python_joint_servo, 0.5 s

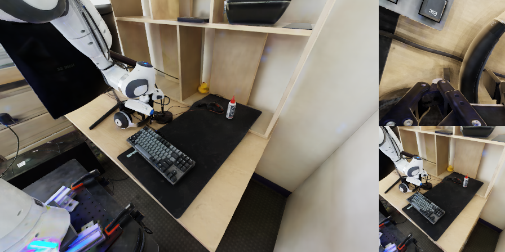R joints 10 36 6 -116 16 151 -16, 564 186 13, -5 19 -98, -26 95 19, 49. Camera 160 -418 548, 62 45 -65, 58 -81 -1
arm.servo_j([0.172, 0.625, 0.102, -2.028, 0.277, 2.643, -0.274])
arm.gripper.move(0.049)

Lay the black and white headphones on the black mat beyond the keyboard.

arm.servo_j([0.174, 0.630, 0.100, -2.023, 0.277, 2.642, -0.276])
arm.gripper.move(0.046)
